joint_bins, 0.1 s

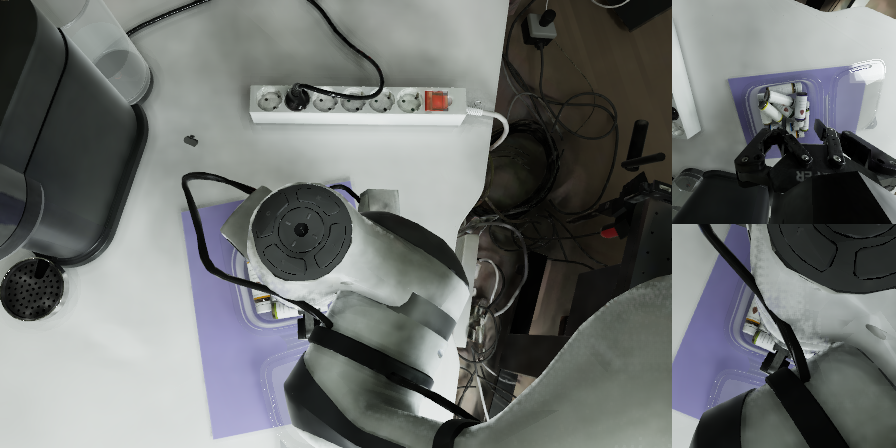R joints 12 28 -11 -120 14 148 -32, 590 8 91, 3 3 -100, -36 93 2, 56. Camera 537 54 798, 6 -19 -98, -95 -31 0

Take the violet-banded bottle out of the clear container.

129 129 128 129 128 128 129 161
